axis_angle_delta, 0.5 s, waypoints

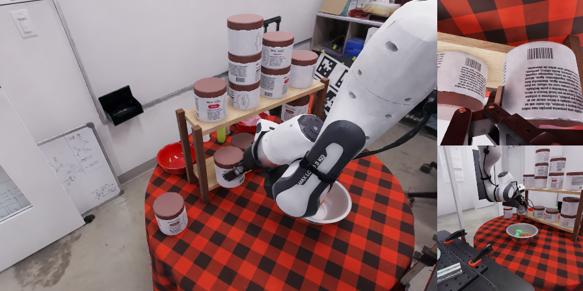R 715 77 144, 65 3 -76, -5 100 0, 87. Camera 294 493 720, 59 -50 -63, -68 -73 -5

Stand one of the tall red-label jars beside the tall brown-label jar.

position: -5.9 6.0 4.1; rotation: 0.00 -1.00 -0.05 4.4; gripper: 4.6
